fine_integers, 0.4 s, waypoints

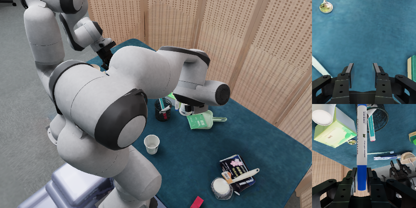R 414 -72 267, 19 74 -64, -93 34 12, 15. L 352 375 103, 14 -61 -78, -95 -31 7, 29. Camera -122 -538 1010, 41 48 -77, 76 -65 0
41391,-7182,26715,-13088,19937,7511,1453,35222,37455,10318,21343,-14996,6851,2871

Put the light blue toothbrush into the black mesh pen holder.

41572,-1034,27322,-13317,16419,8757,0,38966,38366,10370,25148,-11288,7262,2870
